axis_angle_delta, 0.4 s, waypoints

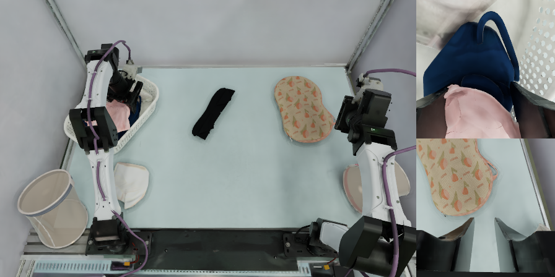R 332 -391 217, 78 -19 -60, -24 -97 0, 28. L 485 348 84, 15 -12 -98, -37 -93 6, 71. Camera -174 1 963, 51 3 -86, 2 -100 -2

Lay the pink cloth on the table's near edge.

right position: 0.0 0.0 0.0; rotation: -0.63 0.44 -0.64 0.1; gripper: 2.8
left position: 0.3 -1.1 -0.9; rotation: 0.00 -0.28 -0.96 6.8; gripper: 6.5
